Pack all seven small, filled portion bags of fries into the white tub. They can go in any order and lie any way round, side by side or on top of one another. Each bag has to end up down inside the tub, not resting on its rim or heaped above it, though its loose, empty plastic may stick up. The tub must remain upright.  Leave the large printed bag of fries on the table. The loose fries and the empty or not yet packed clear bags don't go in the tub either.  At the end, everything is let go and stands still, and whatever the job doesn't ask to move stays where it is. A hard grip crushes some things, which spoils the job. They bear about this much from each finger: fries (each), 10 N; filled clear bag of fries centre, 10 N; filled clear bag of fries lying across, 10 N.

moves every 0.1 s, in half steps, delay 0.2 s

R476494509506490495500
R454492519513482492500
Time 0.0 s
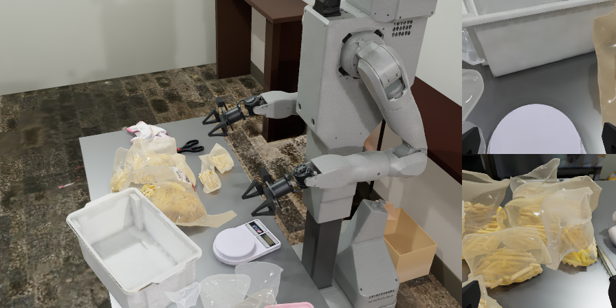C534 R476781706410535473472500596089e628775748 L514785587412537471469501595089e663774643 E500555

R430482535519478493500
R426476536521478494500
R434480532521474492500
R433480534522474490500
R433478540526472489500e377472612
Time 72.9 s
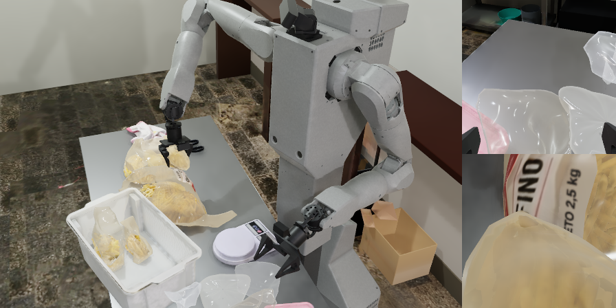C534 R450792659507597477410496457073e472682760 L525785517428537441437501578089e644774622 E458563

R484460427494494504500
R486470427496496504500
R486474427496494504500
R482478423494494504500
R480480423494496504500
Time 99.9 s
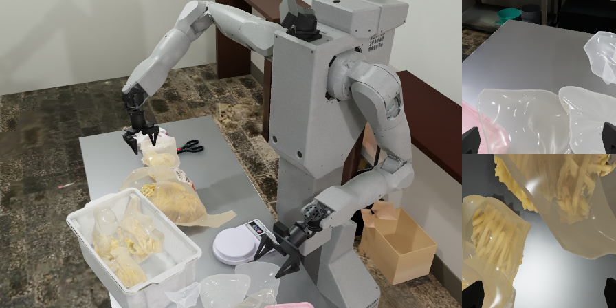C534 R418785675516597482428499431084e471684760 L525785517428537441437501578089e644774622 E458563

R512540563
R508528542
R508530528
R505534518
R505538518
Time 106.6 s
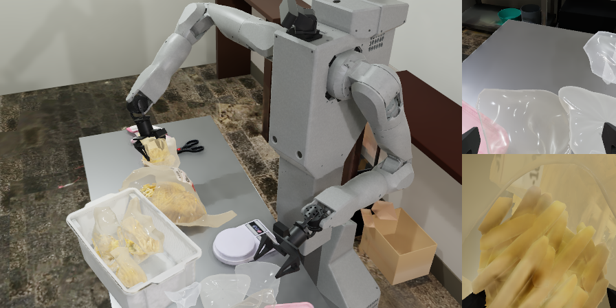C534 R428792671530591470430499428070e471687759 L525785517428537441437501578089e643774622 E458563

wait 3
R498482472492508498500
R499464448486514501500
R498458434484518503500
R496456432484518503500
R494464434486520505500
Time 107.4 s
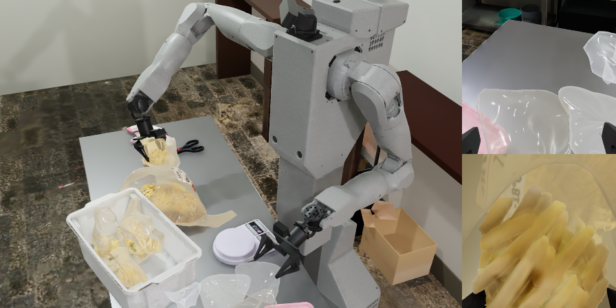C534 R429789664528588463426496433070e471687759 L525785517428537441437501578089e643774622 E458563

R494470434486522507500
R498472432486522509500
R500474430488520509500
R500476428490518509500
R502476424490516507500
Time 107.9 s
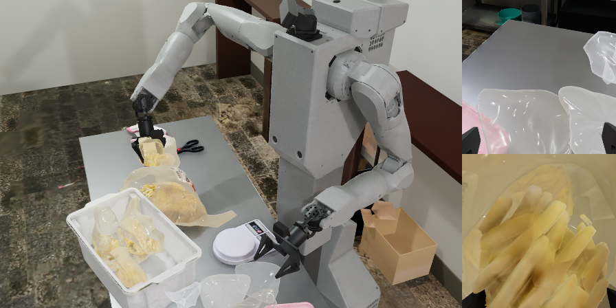C534 R427781648515584448415484450070e471687758 L525785517428537441437501578089e644774622 E458563

R504480422490512507500
R502482424492512506500
R502486422494508504500
R503486420
R501486418
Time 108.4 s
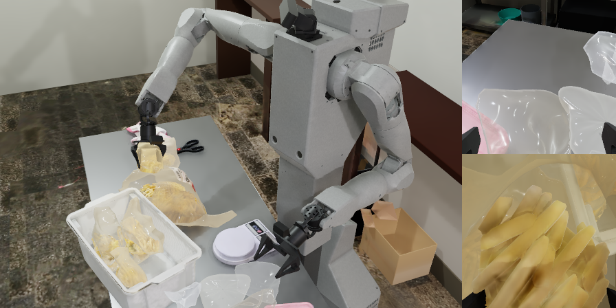C534 R427777631502582442410477463070e467692754 L525785517428537441437501578089e644774622 E458563

R497486418
R495490420
R496492422500502502500
R497494420502500504500e479560443
R495494420e479562439
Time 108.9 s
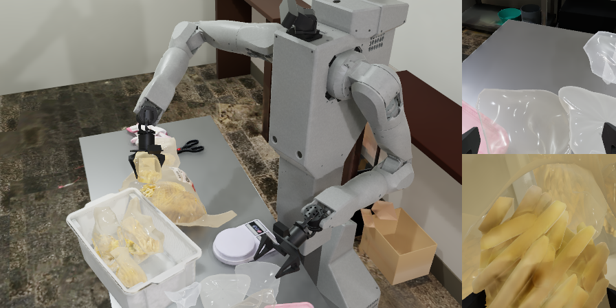C534 R428775613502581441410476465070e461703744 L525785517428537441437501578089e644774622 E458563

R499502418500500502500
R506518428506502500500
R502510424506502502500
R493496416504500504500
R489494416504500504500
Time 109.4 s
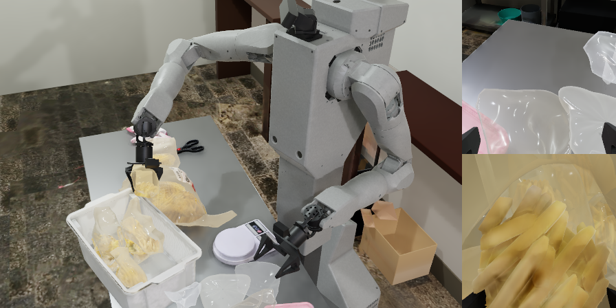C534 R427777596500584445410476464070e456716729 L525785517428537441437501578089e644774622 E458563

R491500418504502504500
R493506420506502506500
R496510422508502506500
R493512420508502504500
R491514420506502504500
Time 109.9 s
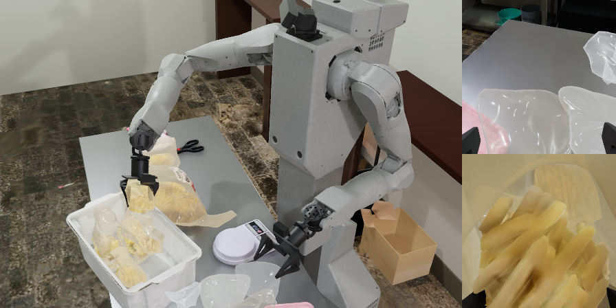C534 R425778578496587450410475465070e451723710 L525785517428537441437501578089e644774622 E458563

R488520425508502506500
R490526430510502505500
R492534432510502505500
R494538436508502506500
R493544442508504506500
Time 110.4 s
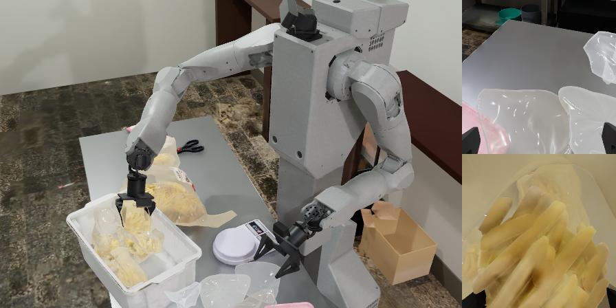C534 R423785561492590458410475465070e448727690 L525785517428537441437501578089e644774622 E458563

R491550448510504505500
R489556453510502505500
R492556456508502506500
R494534472504502504500
R495530478
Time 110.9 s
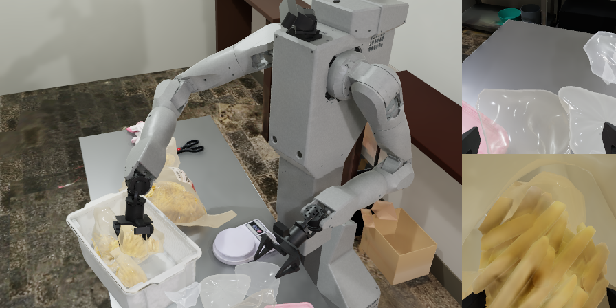C534 R421798550488594467410476465070e450731673 L525785517428537441437501578089e644774622 E458563

R495534482
R489542487
R498534494
R500528494
R504522492
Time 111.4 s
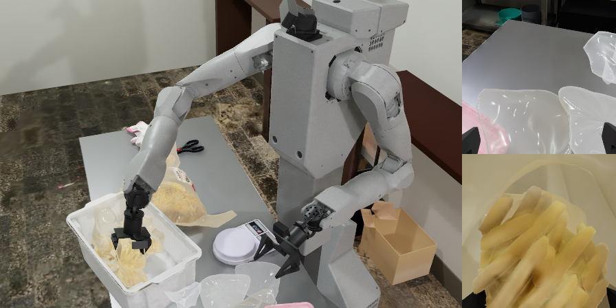C534 R419806545486594468410475466070e452734666 L525785517428537441437501578089e644774622 E458563

R500522494
R496520496
R496518496
R498518496
R500520496
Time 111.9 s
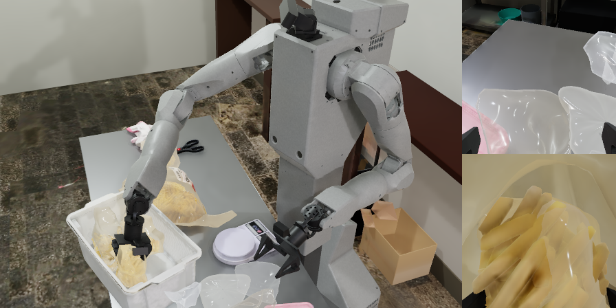C534 R419810544486594468410475465070e454736663 L525785517428537441437501578089e644774622 E458563

R500516498
R500510500
R498504500
hold
hold
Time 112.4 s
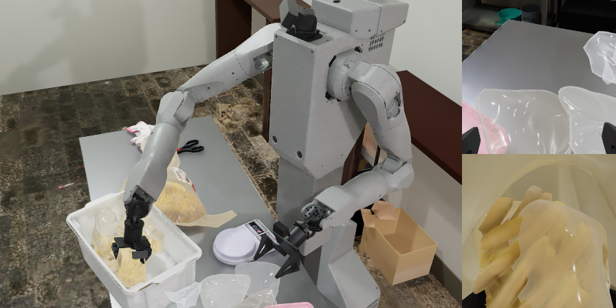C534 R419813543486594468410475465070e455737662 L525785517428537441437501578089e644774622 E458563

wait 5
R500502502502500500514
R500502502502500500514
R502500500500500500509
R502498498
hold
hold
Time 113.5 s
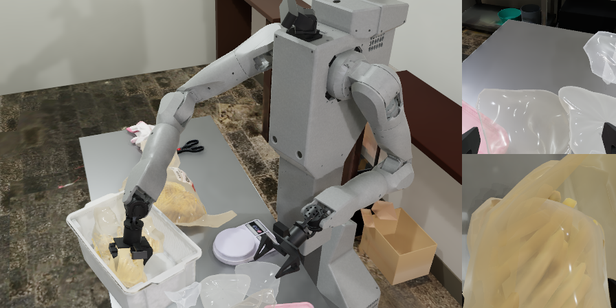C534 R418813543485594468410474465083e454736663 L525785517428537441437501578089e644774622 E458563

R507460510498500496500
R509424518498498494500
R512396533493496490500
R487380551491500490500
R484398565491502490500
R488426567493502490500
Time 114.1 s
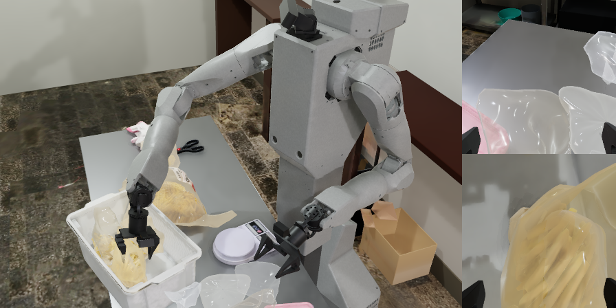C534 R425800545493593465410479462083e452733669 L525785517428537441437501578089e644774622 E458563

R500450568495500490500
R506464572495498490500
R502474576495498490500
R498478580495500490500
R497484582496502492500
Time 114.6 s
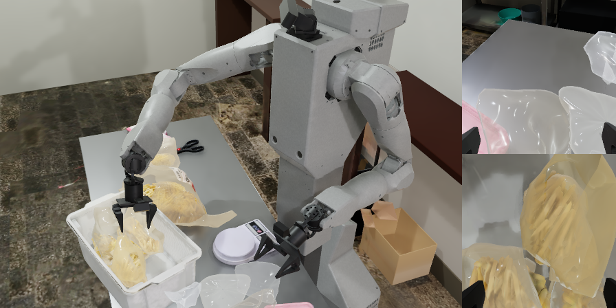C534 R425783559501591459408484463083e447726687 L525785517428537441437501578089e644774622 E458563

R499490582496500492500
R501500584498500492500
R501504584498500492500
R501504584498500492500
R499506584498500494500
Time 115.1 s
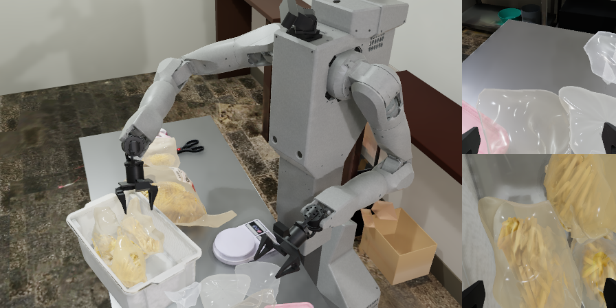C534 R425780577508589455408489463083e449723706 L525785517428537441437501578089e644774622 E458563

R499506584498502494500
R499504584498502494500
R499506584
R497504584500500498500
R499502582500502498500
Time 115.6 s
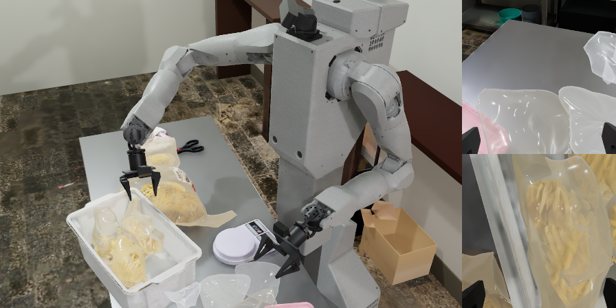C534 R427781595513587453407494463083e453718723 L525785517428537441437501578089e644774622 E458563

R497502582500502498500
R497504584500504498500
R499504584
R499502584502510498500
R499502582502518498500
